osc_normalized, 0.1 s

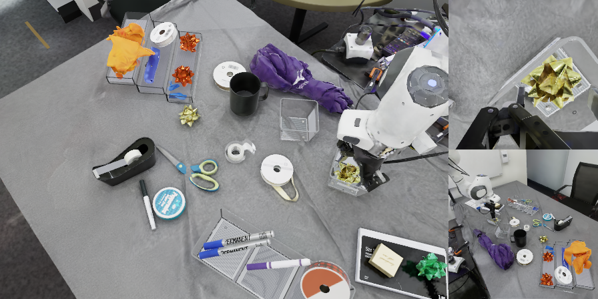R 459 27 44, 0 -1 -100, 32 95 -1, 71. Camera 902 52 777, -31 -34 -89, -74 67 0

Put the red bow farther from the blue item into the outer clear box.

[-0.002, -0.001, -0.001, 0.000, 0.000, 0.000, -0.61]
